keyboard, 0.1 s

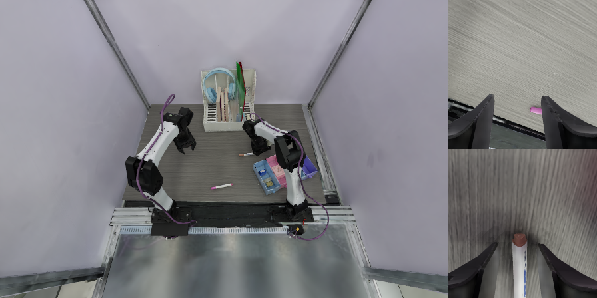R 178 946 531, 40 92 3, 10 -1 -99, 35. L -212 796 465, -12 98 18, 87 1 49, 42. Camera 966, -3 86 50, 100 3 0

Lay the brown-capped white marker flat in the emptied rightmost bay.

R> d1 x8 L> x1
